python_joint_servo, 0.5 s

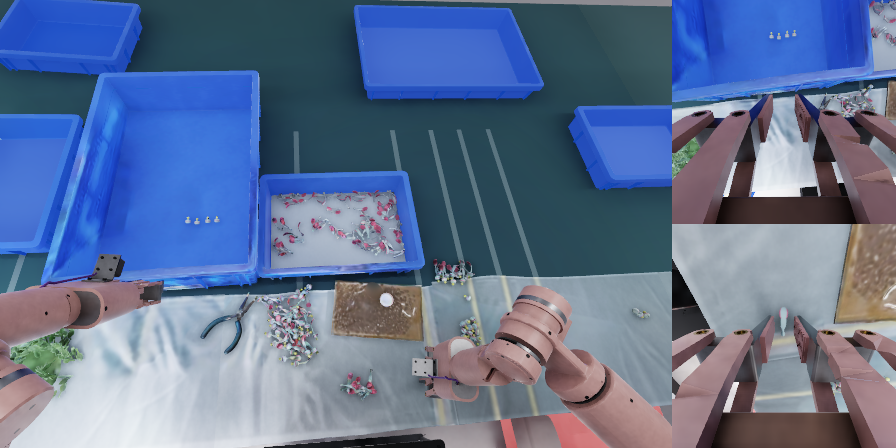R joints -32 92 57 -59 35 103 -34, 406 -121 23, 1 0 -100, 98 -17 1, 22. L joints -136 -81 107 -101 -22 117 -35, 555 364 190, 37 -3 -93, -9 -100 0, 25. Camera 388 105 755, 43 -8 -90, -6 -100 6
right.servo_j([-0.562, 1.600, 0.995, -1.025, 0.607, 1.800, -0.587])
right.gripper.move(0.022)
left.servo_j([-2.380, -1.409, 1.867, -1.758, -0.383, 2.043, -0.604])
left.gripper.move(0.025)

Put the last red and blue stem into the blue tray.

right.servo_j([-0.565, 1.604, 0.994, -1.014, 0.602, 1.790, -0.590])
right.gripper.move(0.000)
left.gripper.move(0.026)
